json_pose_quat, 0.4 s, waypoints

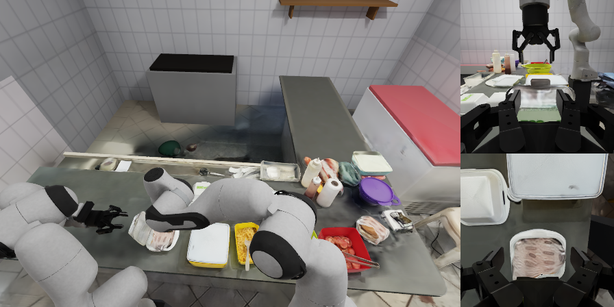R 339 217 195, -3 -1 -100, -100 1 3, 85. L 335 460 175, 0 -100 0, -100 0 0, 46. Camera -60 -70 1072, 69 5 -72, 7 -100 0
{"right": {"position": [0.339, 0.217, 0.195], "rotation": [0.013, 0.705, -0.709, -0.009], "gripper": 0.085}, "left": {"position": [0.335, 0.460, 0.175], "rotation": [0.499, 0.500, -0.500, 0.501], "gripper": 0.046}}

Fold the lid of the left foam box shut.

{"right": {"position": [0.347, 0.128, 0.211], "rotation": [0.002, 0.706, -0.708, -0.001]}, "left": {"position": [0.332, 0.473, 0.148], "rotation": [0.426, 0.562, -0.568, 0.424]}}
